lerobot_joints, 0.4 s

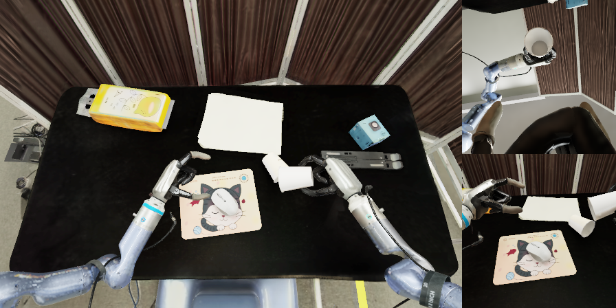R joints 21 -77 25 -83 -98 44 36, 428 -211 177, 2 92 -39, 97 8 25, 57, tips -19 87 127, -34 132 142, -31 77 86, -48 80 77, -59 83 58. L joints -37 -98 -15 -82 78 65 -35, 415 55 206, 1 -100 8, 98 2 18, 90, tips 12 78 132, 25 157 140, 27 84 83, 38 88 64, 54 84 56. Camera 223 -20 854, 37 2 -93, 2 -100 -1
{"right_j1.pos": 20.6, "right_j2.pos": -76.5, "right_j3.pos": 25.4, "right_j4.pos": -82.7, "right_j5.pos": -97.6, "right_j6.pos": 43.8, "right_j7.pos": 36.2, "right_grip.pos": 58, "right_thumb_x.pos": -19.3, "right_thumb_y.pos": 87.0, "right_thumb_z.pos": 126.7, "right_index_x.pos": -33.5, "right_index_y.pos": 132.1, "right_index_z.pos": 142.1, "right_middle_x.pos": -30.8, "right_middle_y.pos": 77.5, "right_middle_z.pos": 86.2, "right_ring_x.pos": -47.6, "right_ring_y.pos": 79.6, "right_ring_z.pos": 77.4, "right_little_x.pos": -58.7, "right_little_y.pos": 82.6, "right_little_z.pos": 57.5, "left_j1.pos": -36.9, "left_j2.pos": -98.5, "left_j3.pos": -14.9, "left_j4.pos": -82.0, "left_j5.pos": 78.2, "left_j6.pos": 65.3, "left_j7.pos": -34.7, "left_grip.pos": 89, "left_thumb_x.pos": 11.5, "left_thumb_y.pos": 77.8, "left_thumb_z.pos": 132.3, "left_index_x.pos": 25.4, "left_index_y.pos": 157.1, "left_index_z.pos": 140.4, "left_middle_x.pos": 27.1, "left_middle_y.pos": 83.6, "left_middle_z.pos": 82.7, "left_ring_x.pos": 37.8, "left_ring_y.pos": 87.7, "left_ring_z.pos": 63.6, "left_little_x.pos": 54.5, "left_little_y.pos": 83.7, "left_little_z.pos": 55.6}

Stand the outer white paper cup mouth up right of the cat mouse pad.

{"right_j1.pos": 21.3, "right_j2.pos": -81.1, "right_j3.pos": 26.6, "right_j4.pos": -85.6, "right_j5.pos": -94.5, "right_j6.pos": 45.1, "right_j7.pos": 38.9, "right_grip.pos": 55, "right_thumb_x.pos": -19.3, "right_thumb_y.pos": 86.9, "right_thumb_z.pos": 126.7, "right_index_x.pos": -33.5, "right_index_y.pos": 132.1, "right_index_z.pos": 142.1, "right_middle_x.pos": -30.8, "right_middle_y.pos": 77.5, "right_middle_z.pos": 86.2, "right_ring_x.pos": -47.6, "right_ring_y.pos": 79.6, "right_ring_z.pos": 77.4, "right_little_x.pos": -58.7, "right_little_y.pos": 82.6, "right_little_z.pos": 57.5, "left_j1.pos": -43.3, "left_j2.pos": -108.0, "left_j3.pos": -17.6, "left_j4.pos": -71.4, "left_j5.pos": 79.0, "left_j6.pos": 63.7, "left_j7.pos": -43.6, "left_grip.pos": 86, "left_thumb_x.pos": 11.5, "left_thumb_y.pos": 77.8, "left_thumb_z.pos": 132.3, "left_index_x.pos": 25.4, "left_index_y.pos": 157.1, "left_index_z.pos": 140.4, "left_middle_x.pos": 27.1, "left_middle_y.pos": 83.6, "left_middle_z.pos": 82.7, "left_ring_x.pos": 37.8, "left_ring_y.pos": 87.7, "left_ring_z.pos": 63.6, "left_little_x.pos": 54.5, "left_little_y.pos": 83.7, "left_little_z.pos": 55.6}
